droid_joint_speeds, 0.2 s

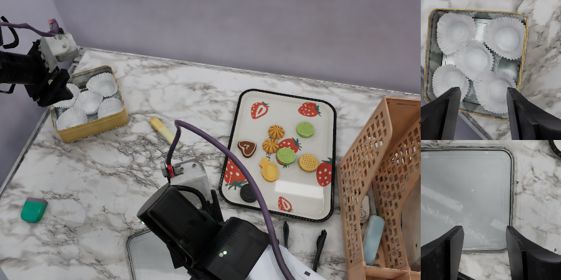R joints 63 102 84 -42 19 28, 221 54 142, 50 28 -82, 51 -86 1, 45. L joints 21 116 108 -50 38 65, 489 409 182, 61 -42 -67, -73 -63 -26, 45. Camera 49 -7 752, 53 10 -84, 19 -98 0

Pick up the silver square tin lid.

[0.00, 0.00, 0.00, 0.00, 0.00, 0.00, 0.48, -0.01, 0.19, 0.30, -0.19, 0.05, 0.12, 0.48]
